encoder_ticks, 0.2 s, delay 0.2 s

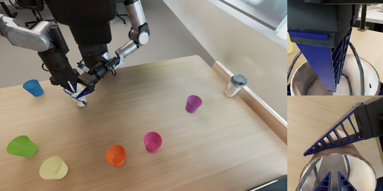R joints -86 -62 90 -121 -76 67 152, 309 -144 117, 0 -1 -100, -36 93 -1, 11. L joints -16 18 -65 -89 76 -23 150, 318 -155 109, 66 -75 -3, -76 -66 0, 79. Camera 852 62 645, -61 20 -77, 28 96 2
1064,1347,3067,676,1180,2809,3776,11,1872,2255,1304,1033,2910,1789,3757,79

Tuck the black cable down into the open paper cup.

1003,1319,2970,716,1008,2908,3661,16,1872,2255,1304,1033,2910,1789,3757,77
